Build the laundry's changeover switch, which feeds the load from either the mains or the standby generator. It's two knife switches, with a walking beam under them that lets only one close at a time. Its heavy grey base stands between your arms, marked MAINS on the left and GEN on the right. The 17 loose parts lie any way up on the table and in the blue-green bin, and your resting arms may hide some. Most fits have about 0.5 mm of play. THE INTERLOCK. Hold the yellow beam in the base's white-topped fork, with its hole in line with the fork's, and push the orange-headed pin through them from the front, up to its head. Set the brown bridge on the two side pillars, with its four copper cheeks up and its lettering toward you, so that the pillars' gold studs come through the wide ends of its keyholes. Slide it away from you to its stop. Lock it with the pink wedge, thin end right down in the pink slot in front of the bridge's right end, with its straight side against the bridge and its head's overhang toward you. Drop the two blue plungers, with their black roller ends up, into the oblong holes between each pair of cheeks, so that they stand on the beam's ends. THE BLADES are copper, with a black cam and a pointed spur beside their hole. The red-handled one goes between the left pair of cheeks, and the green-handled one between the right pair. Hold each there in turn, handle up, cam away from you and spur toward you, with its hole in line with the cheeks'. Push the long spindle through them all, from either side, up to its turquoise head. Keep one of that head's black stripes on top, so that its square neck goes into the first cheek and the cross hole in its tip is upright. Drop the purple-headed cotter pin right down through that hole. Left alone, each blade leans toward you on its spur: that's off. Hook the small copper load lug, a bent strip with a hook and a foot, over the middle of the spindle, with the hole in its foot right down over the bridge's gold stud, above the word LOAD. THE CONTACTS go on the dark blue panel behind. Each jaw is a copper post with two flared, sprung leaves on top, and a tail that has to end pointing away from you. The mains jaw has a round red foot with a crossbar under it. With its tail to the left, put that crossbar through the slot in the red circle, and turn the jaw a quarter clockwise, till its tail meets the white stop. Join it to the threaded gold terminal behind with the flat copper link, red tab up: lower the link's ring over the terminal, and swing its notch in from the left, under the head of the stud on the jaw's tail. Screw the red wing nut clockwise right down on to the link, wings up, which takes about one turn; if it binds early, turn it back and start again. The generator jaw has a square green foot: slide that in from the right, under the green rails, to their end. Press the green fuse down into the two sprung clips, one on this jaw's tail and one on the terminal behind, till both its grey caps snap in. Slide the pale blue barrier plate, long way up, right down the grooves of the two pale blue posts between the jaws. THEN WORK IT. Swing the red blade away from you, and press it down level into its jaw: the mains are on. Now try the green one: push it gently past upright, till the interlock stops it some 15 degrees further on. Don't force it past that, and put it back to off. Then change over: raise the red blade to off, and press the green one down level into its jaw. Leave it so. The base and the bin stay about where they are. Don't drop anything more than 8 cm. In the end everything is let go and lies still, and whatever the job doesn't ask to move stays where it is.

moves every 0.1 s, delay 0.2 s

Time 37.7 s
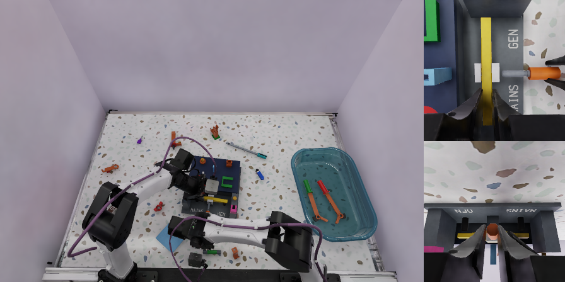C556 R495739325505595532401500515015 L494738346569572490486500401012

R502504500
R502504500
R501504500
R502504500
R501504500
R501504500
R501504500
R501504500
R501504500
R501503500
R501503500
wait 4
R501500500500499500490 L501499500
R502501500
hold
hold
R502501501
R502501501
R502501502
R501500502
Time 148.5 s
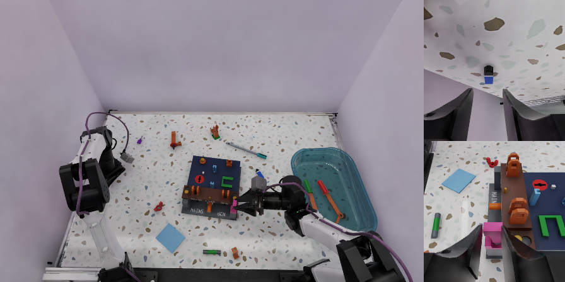C556 R518714333402515513513501599023 L390740358485596478582500442039

R500506500
R500504500
R500504500
R500507500
R500509500
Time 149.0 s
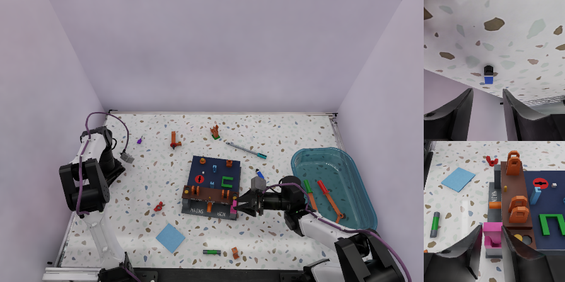C556 R518715333402515513513501599023 L390740358485596478582500442039

R500512501
R500500500500500500490
R500500500500500500490
hold
hold
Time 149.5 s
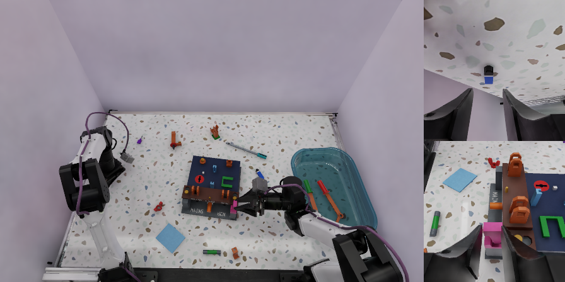C556 R518715333401513511511500599023 L390740358485596478582500442039

R499498502498502498490
R498495502497503497490
R498496501497503497490
R498497501497503498490
R498498501498502498490
R497498502
R497498502
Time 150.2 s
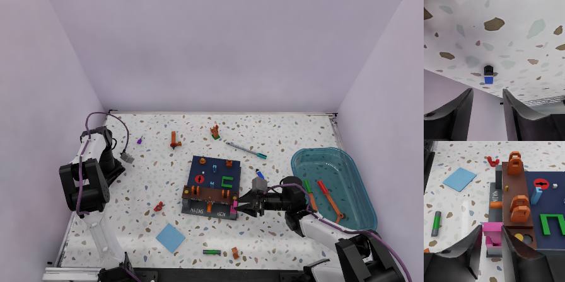C556 R519715333402515512512501599023 L390740358485596478582500442039

R497498502
R497498502
R497498501
R498498501
R499497501
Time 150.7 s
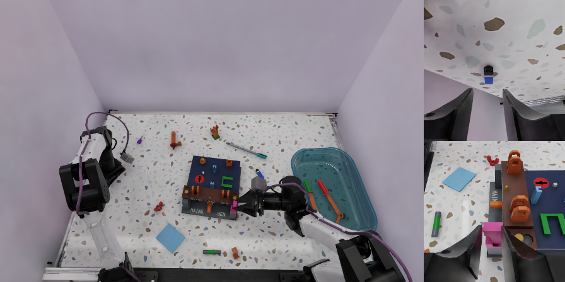C556 R518715333402517513513502599023 L390740358485596478582500442039

R500497501
R500497501
R500497501
R500497501
R500497500
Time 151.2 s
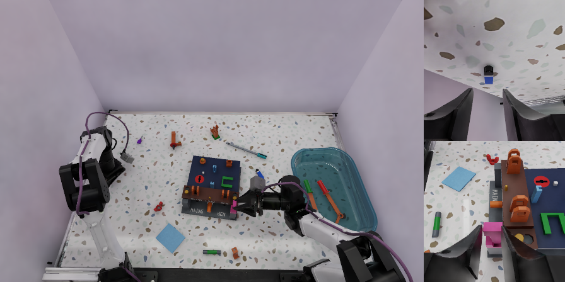C556 R518715333402517513514503599023 L390740358485596478582500442039

R500497500
R500498500
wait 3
R500500500501499502490
R500501500501499503490
R500502500501499503490
R501507498
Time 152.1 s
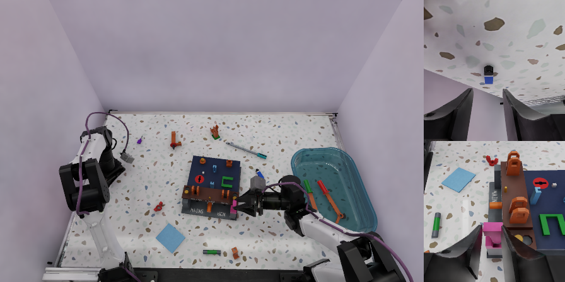C556 R518714334402515513513500599023 L390740358485596478582500442039

R502510496
R502512495497500499490
R503514495496500499490
R503515495495500498490
R503516495495500498490
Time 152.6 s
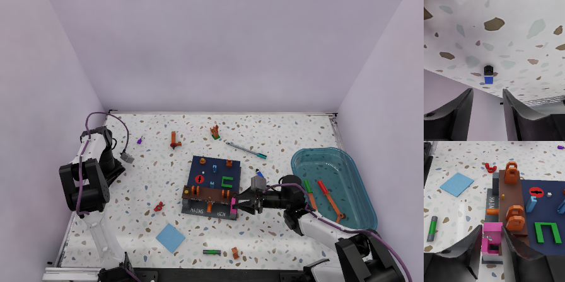C556 R517712334402513512512497599023 L390740358485596478582500442039

R503516495495500498490
R503516495495500498490
R503516495495500499490
R503516495496500499490
R503516495496500499490
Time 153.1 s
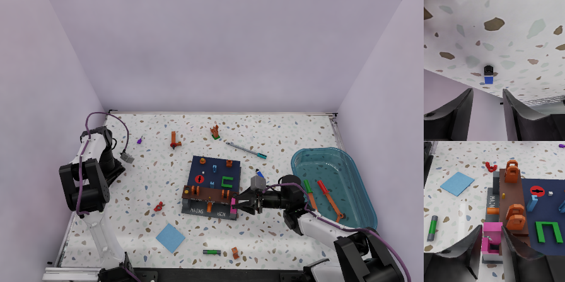C556 R517713334402513512511498599023 L390740358485596478582500442039

R504516495496501498490
R504515495496501498490
R504518495495501498490
R504521495495501498490
R504524495495501498490
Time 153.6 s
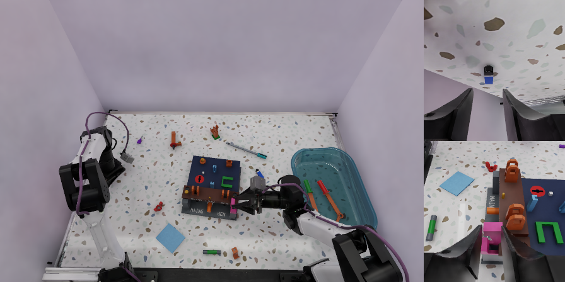C556 R517714335401513511511497599023 L390740358485596478582500442039

R504526495494501498490
R505529495493502497490
R506532496492503497490
R500500500500500500490
R500500500500500500490
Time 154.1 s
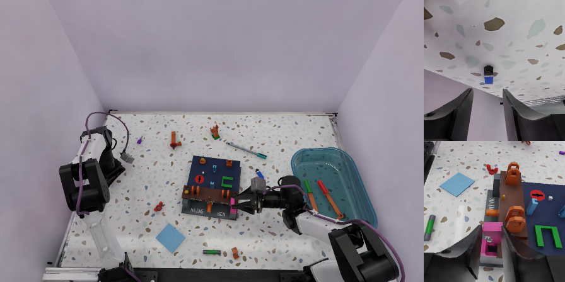C556 R516714334401509508508493599023 L390740358485596478582500442039

hold
R500502501
R500502501
R500503501
R499501502496502497490
R498499504494504496490
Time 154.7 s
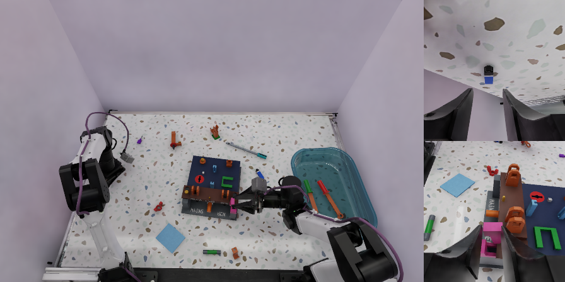C556 R516714335401509508508493599023 L390740358485596478582500442039

R497497505492505495490
R497498503491505494490
R498501502492504495490
R499503500495502496490
R501506498497501498490
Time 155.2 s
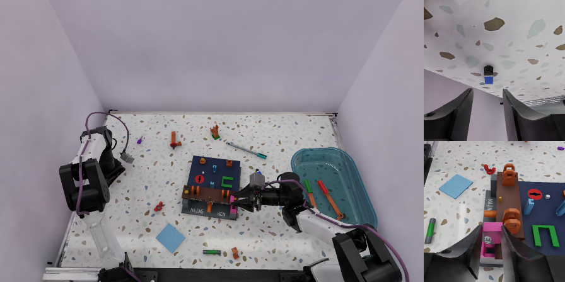C556 R516711336402514512512500599023 L390740358485596478582500442039

R502507496
R503506495
R504507494
R505508492
R506510491
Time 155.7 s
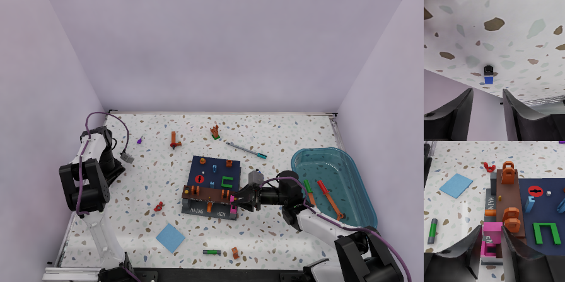C556 R516712336402515512513501599023 L390740358485596478582500442039

R507512490
R507512491
R507512491
R507511490
R506510492
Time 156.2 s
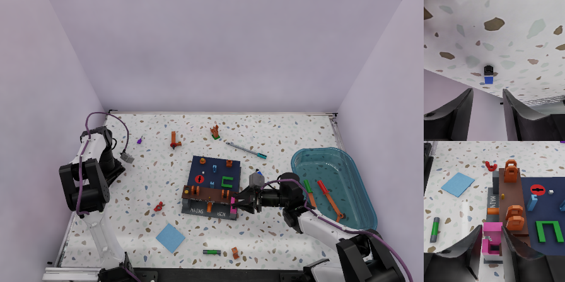C556 R516713335402515512513502599023 L390740358485596478582500442039

R505508493
R504507495
R504507495
R504507495
R504507495
R504506496
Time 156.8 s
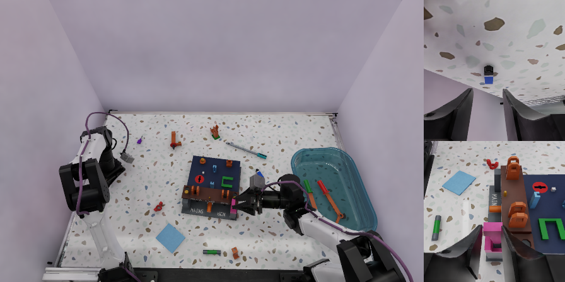C556 R517714334402516512513502599023 L390740358485596478582500442039

R502502497
R500500498
R500500498
hold
hold
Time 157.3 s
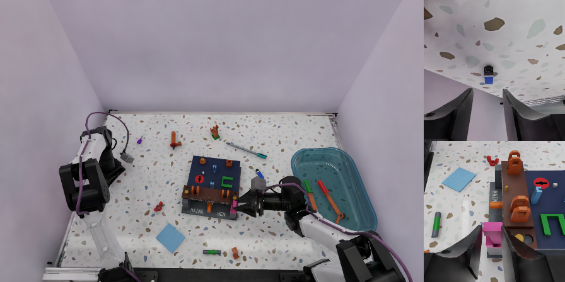C556 R518715333402516513513502599023 L390740358485596478582500442039

hold
R501501498
R502502498499499501490
R502503498
R501503499
R500504500
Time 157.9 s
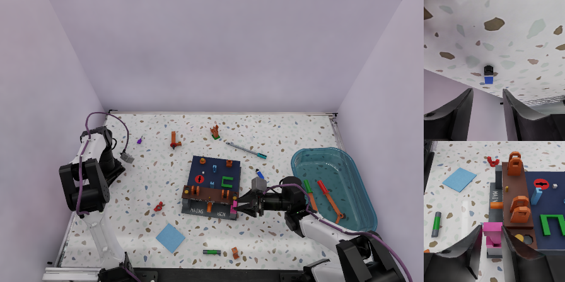C556 R519715333402515512512501599023 L390740358485596478582500442039

R500505500
R500506500
R501507499497500499490
R500508499497501499490
R500509499496501499490
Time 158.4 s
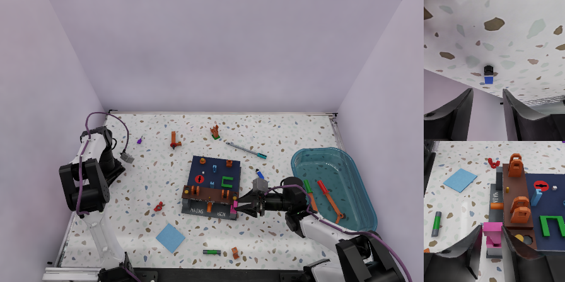C556 R519714332402514511511499599023 L390740358485596478582500442039

R499509499496501499490
R498510500496501499490
R498510501496501499490
R499511503496501499490
R500509503496501499490
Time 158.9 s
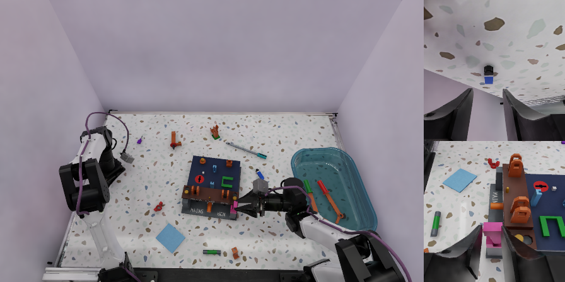C556 R519715332402513512511498599023 L390740358485596478582500442039

R501510504495502498490
R501512504495502498490
R500515503495502498490
R500518503495502498490
R500519503495502498490
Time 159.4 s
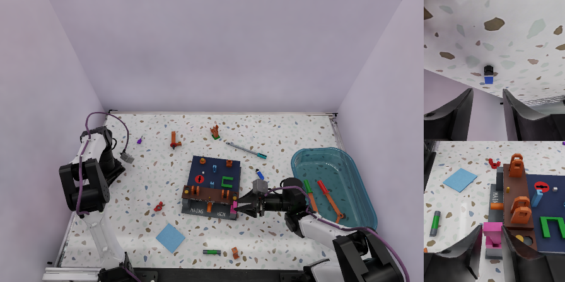C556 R518716333401513510510498599023 L390740358485596478582500442039

R500518502496502498490
R500500500500500500490
R500500500500500500490
hold
hold
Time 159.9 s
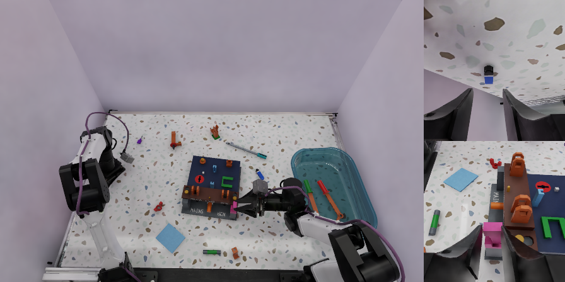C556 R518717333401511509509498600023 L390740358485596478582500442039

R499503503497503498490
R498504505494505497490
R498504506495505497490
R499506506495505497490
R499508505495504497490
R499509505495504497490
R499511505495504497490
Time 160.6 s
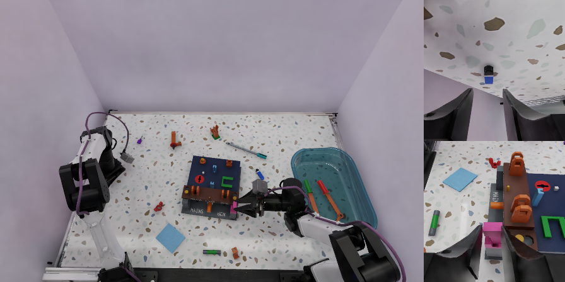C556 R518717333401512510510499600023 L390740358485596478582500442039

R499513505495504497490
R499514505495504497490
R499516505495504498490
R499517505495504498490
R500500500500500500490
R500500500
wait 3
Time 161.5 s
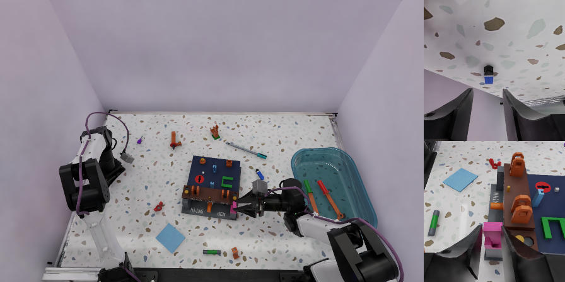C556 R518717333401511509509498600023 L390740358485596478582500442039

R500503503497503500490
R500505505496506501490
R500507505496506500490
R499508506496505498490
R499510506494504497490
R498512507493504497490
R499514507492504498490
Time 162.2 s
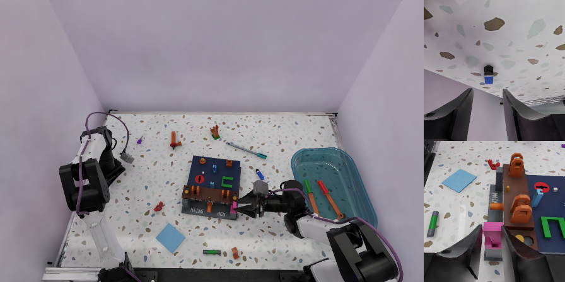C556 R518717333401510511510497599023 L390740358485596478582500442039

R499516507492504499490
R500517507493504500490
R500500500500500500490
R500500500
hold
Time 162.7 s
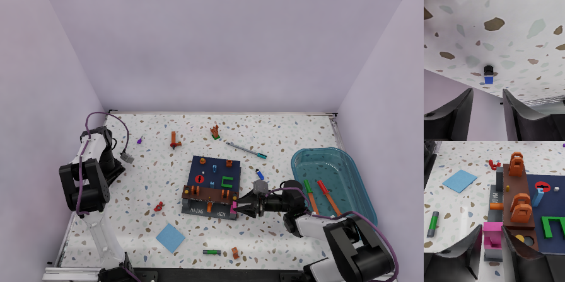C556 R518718333401508509509499600023 L390740358485596478582500442039

hold
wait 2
R501503503496503501490
R501504505494505502490
R500506505494505501490
R499508505494504500490
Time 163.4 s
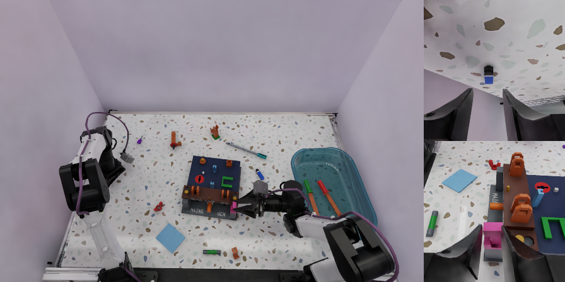C556 R518718333401508510510497599023 L390740358485596478582500442039

R499510505493504499490
R499511506493504498490
R500513506493504499490
R500514507493504500490
R501515506494504501490
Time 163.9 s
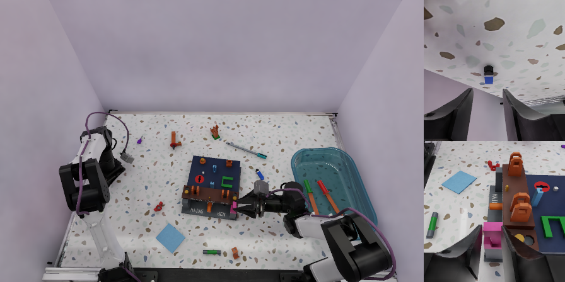C556 R518718333401508511511499599023 L390740358485596478582500442039

R501517504495504501490
R501519503496505499490
R501520503496505497490
R500522504494505495490
R499524505493505494490
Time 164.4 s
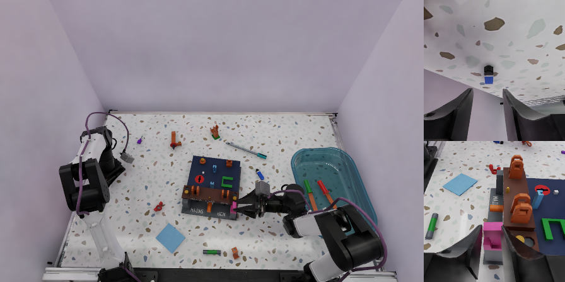C556 R518718333400503509509497600023 L390740358485596478582500442039

R499526506491505494490
R500528506490505494490
R500500500500500500490
hold
hold
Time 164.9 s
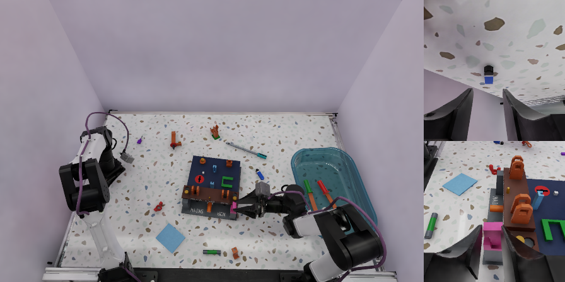C556 R518718333400503509509496600023 L390740358485596478582500442039

hold
R500503503496503501490
R501504506494506502490
R500506506494506500490
R499508506494505499490
R499509506493504498490
R499511506492504498490
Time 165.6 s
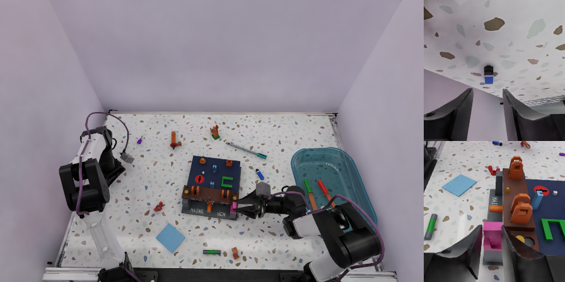C556 R518718333401502510510497599023 L390740358485596478582500442039

R500513506492504499490
R500514506492504500490
R500516505492504501490
R501516504494503501490
R500515503496503500490
R500517503496503498490
R500518503494504496490
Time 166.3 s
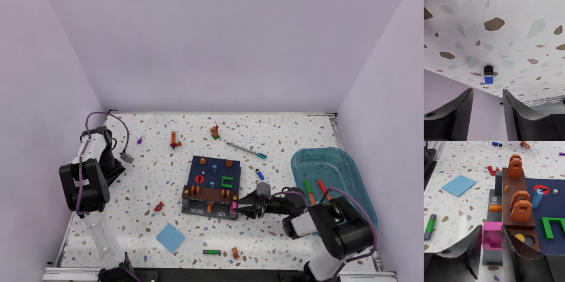C556 R518720333400500510510497599023 L390740358485596478582500442039

R499520504493504495490
R499522504492504495490
R499523505491504495490
R500524505491504497490
R500526506491504498490
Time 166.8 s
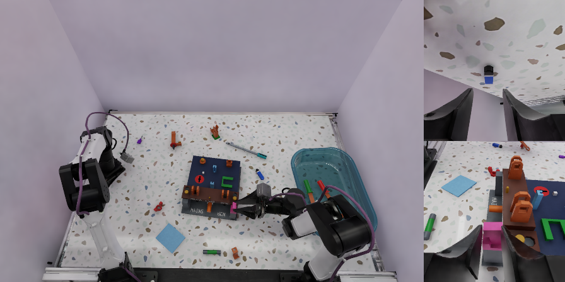C556 R518720333400500510510496599023 L390740358485596478582500442039

R501528505491504498490
R500500500500500500490
R500500500500500500490
hold
R500502501
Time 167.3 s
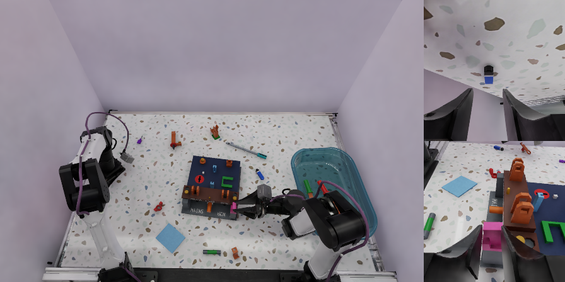C556 R518720333400498508508493599023 L390740358485596478582500442039

R500502501
R500503501498501500490
R500505502497502499490
R500506502496502499490
R500507503495503499490
R500508503494503498490
R500510503493504498490
R500511503492504498490
R500512504491505498490
R500513504491505498490
R500514504491505498490
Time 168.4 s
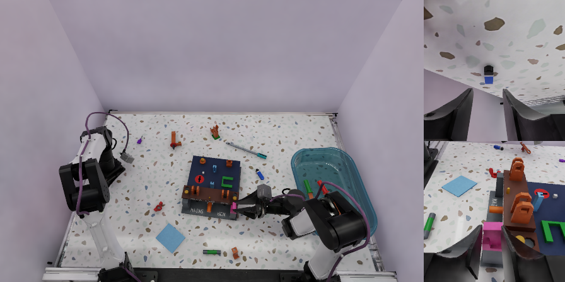C556 R518720333400498508508493599023 L390740358485596478582500442039

R500515504492505498490
R500516504492504498490
R500517504492504498490
R500518504491504497490
R500518504491504497490
R500517504491504497490
R500517504491504497490
R500516504491504497490
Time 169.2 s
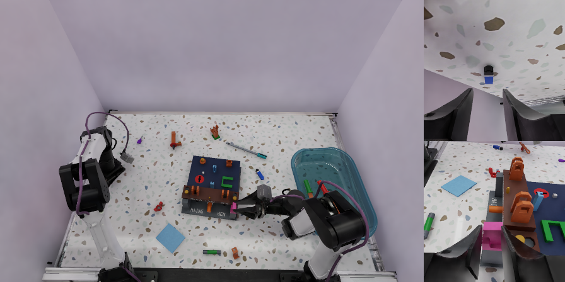C556 R518720333400498509509494599023 L390740358485596478582500442039

R500516504492504498490
R500515503492504498490
R500513503493503498490
R500512502493503498490
R500512502493503498490
R500511502494503498490
R500511502494503498490
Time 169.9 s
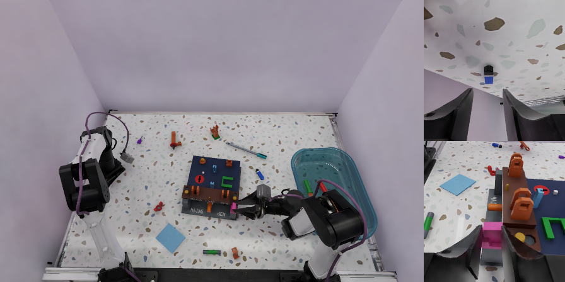C556 R518722333400499510510496599023 L390740358485596478582500442039

R500511502494503498490
R500511503493503498490
R500512503493503498490
R500513503492503497490
R500513503492503497490
R500514504491503497490
R500514504491503497490
R500513503491502497490
R500513503492502497490
R500513503492502497490
R500513503492502497490
R500513503492502497490
R500512503492502497490
R500512503492502497490
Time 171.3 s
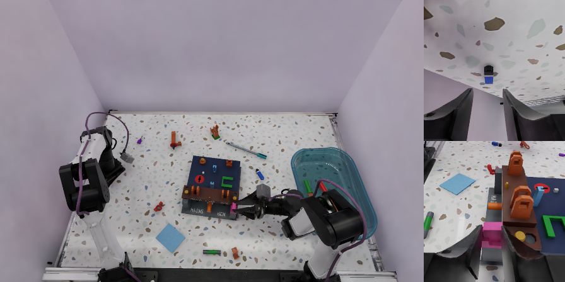C556 R518722334401499510510496599023 L390740358485596478582500442039

R500507502496502499490
R500502501499501500490
R500502500499501500522
R500503500498501500522
R500503500498501500521
hold
R499496502
R499495502503500501500
R499495501503500501500
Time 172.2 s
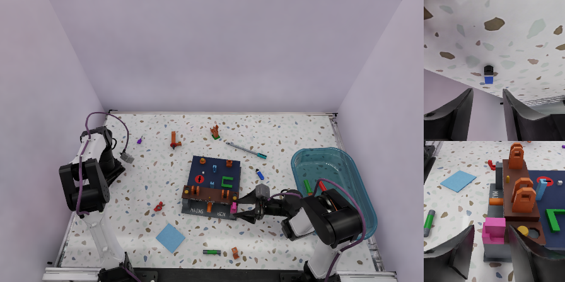C556 R518724333401501511511501599044 L390740358485596478582500442039

R499495501503500501500
R499495501503500501500
R499495501503500501500
R499495501503500501500
R499496500
R499497500
R500497500
R500497500
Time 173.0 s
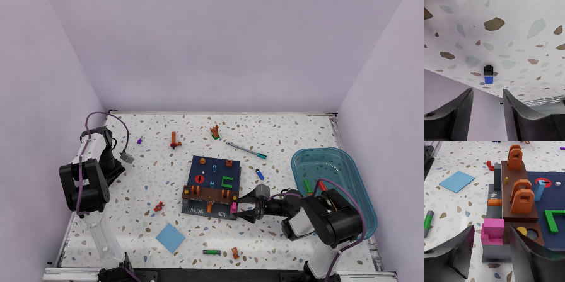C556 R518724333401501511511499599044 L390740358485596478582500442039

R500497501
R500497501
R500497501
R500497500
R500497500
R500497500
R500497500
R500498501
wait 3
L499507497
L497513495500501501500
L496517493
L495515494500502501500
L494511498
